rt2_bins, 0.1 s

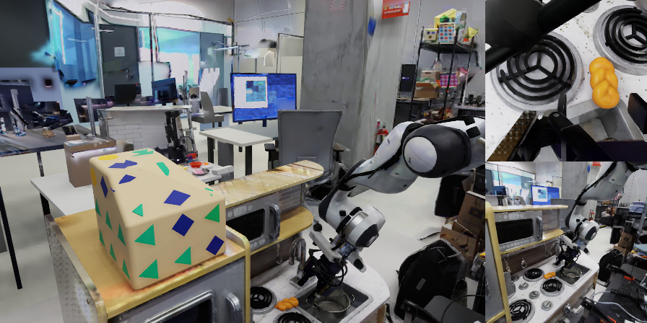R 652 -51 73, 30 58 -75, 93 -35 10, 66. Camera 63 674 777, 75 -60 -28, -62 -78 0

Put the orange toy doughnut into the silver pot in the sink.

0 128 128 128 128 128 128 65
